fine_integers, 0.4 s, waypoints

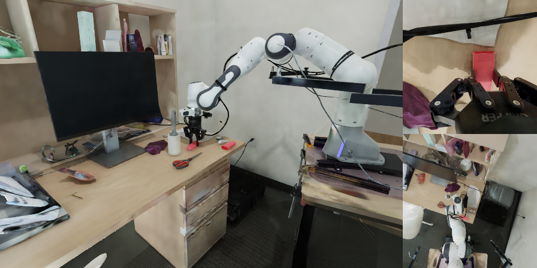R 709 37 19, 0 6 -100, -100 4 0, 41. Camera 172 1062 521, 40 -84 -36, -90 -43 0
70937,3696,1871,-21424,22336,652,4118

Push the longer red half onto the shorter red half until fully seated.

70697,3710,1844,-21420,22232,725,3
